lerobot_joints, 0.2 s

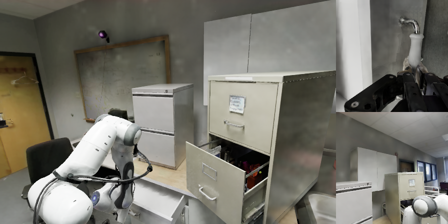R joints 2 50 20 -136 -153 133 70, 413 183 -82, 61 3 -79, -79 -6 -61, 12. Camera -171 -547 806, 81 53 -24, 54 -84 -4
{"j1.pos": 1.6, "j2.pos": 50.1, "j3.pos": 19.8, "j4.pos": -136.0, "j5.pos": -153.1, "j6.pos": 133.0, "j7.pos": 69.6, "grip.pos": 14}

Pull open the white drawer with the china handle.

{"j1.pos": 1.6, "j2.pos": 49.5, "j3.pos": 20.4, "j4.pos": -138.3, "j5.pos": -152.6, "j6.pos": 131.9, "j7.pos": 70.7, "grip.pos": 0}
